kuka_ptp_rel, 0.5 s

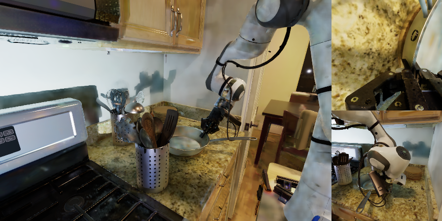R joints 1 18 -35 -134 64 128 -52, 459 -185 49, 30 46 -83, 43 71 55, 8. Camera 120 567 452, 59 -74 -31, -78 -63 2

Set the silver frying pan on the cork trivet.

PTP_REL {A1 -0.08, A2 0.02, A3 0.10, A4 -0.02, A5 0.05, A6 0.03, A7 -0.05}
GRIP(0.0)
